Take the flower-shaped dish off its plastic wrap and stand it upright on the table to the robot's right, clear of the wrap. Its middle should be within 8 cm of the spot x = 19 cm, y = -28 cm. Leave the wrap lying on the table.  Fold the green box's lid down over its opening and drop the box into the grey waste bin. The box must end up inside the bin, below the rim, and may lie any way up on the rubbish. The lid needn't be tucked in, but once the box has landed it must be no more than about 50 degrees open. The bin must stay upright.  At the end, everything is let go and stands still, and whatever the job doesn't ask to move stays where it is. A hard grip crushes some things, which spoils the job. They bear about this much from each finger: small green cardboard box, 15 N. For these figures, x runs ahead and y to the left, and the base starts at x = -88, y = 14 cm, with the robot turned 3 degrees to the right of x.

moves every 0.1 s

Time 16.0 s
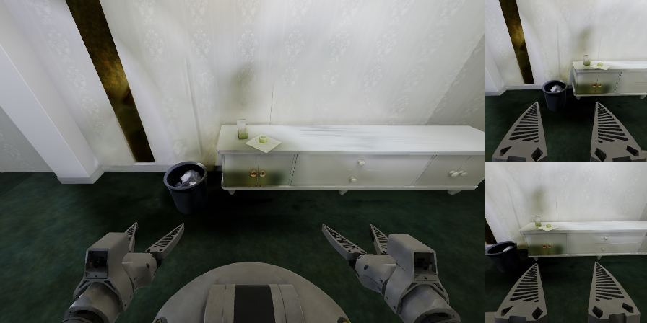C537 R575611325499538593600497502119e549560166 L440615327502536593600500497119e438558165 E500536

B505502497 E499496
B510503495
B514504493
B518505492
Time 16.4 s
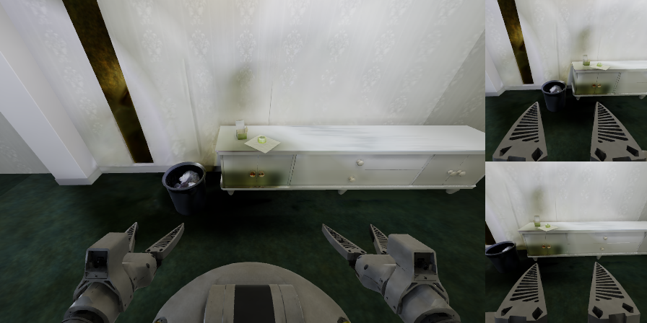C536 R574612325499538593600497502119e548561166 L439616327502536593600500498119e437559165 E500536

B520506492
B521507492
B521507492
B521507492
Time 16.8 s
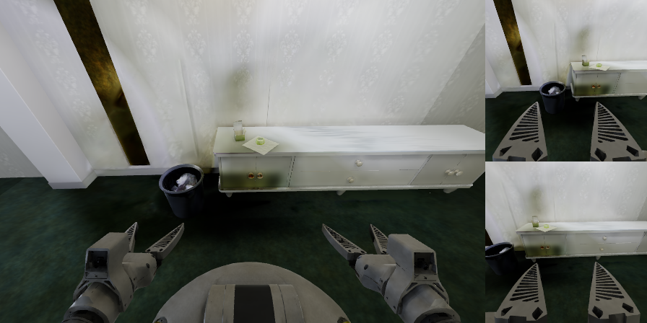C536 R577609325499538593600497502119e552558166 L442613327502536593600500498119e441556164 E500536

B521507492
B521507492
B521507491
B522507492
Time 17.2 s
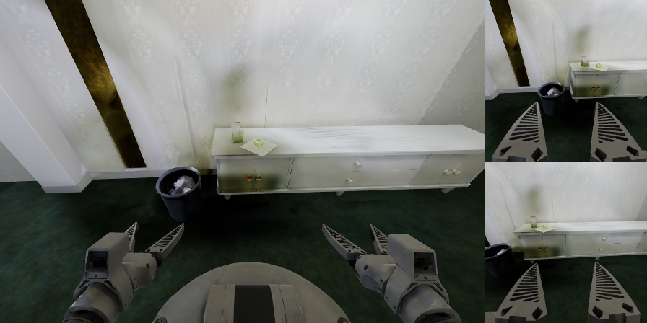C536 R576612325499538593600497503119e552561166 L441616326501536593600500498119e441559164 E500536

B522507491
B522507492
B521507492
B521507492
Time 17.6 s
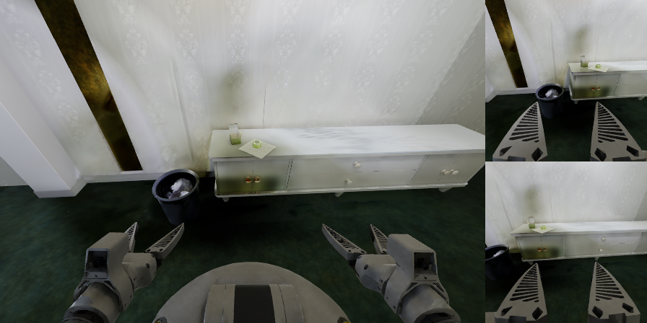C536 R571613323500538593600497501119e545562164 L437616325502536593600500497119e434560163 E500536

B521507492
B521507492
B521507491
B521507491
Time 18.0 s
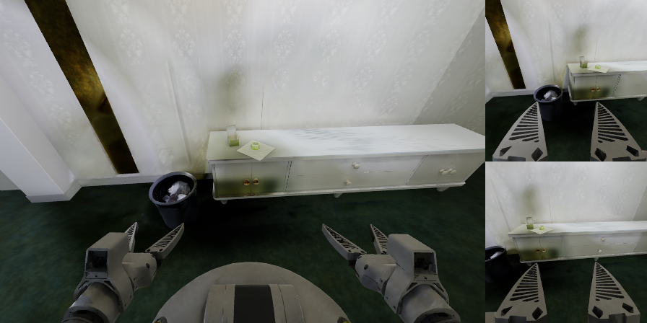C536 R573611325499538593600497502119e548560165 L439615326502536593600500498119e438558164 E500536

B521507492
B521507492
B521507492
B521507492
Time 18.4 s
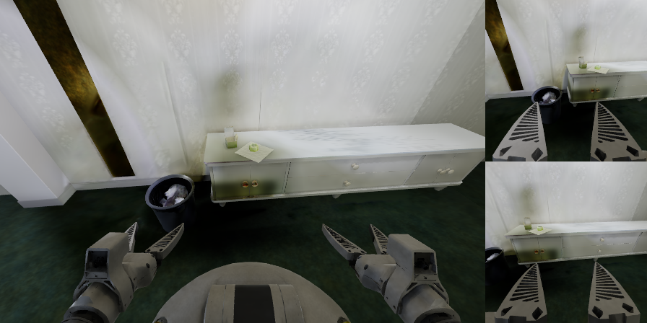C536 R576610324499538593600497502119e551558165 L441613326502536593600500498119e440557164 E500536

B521508492
B521508492
B521508492
B521507492
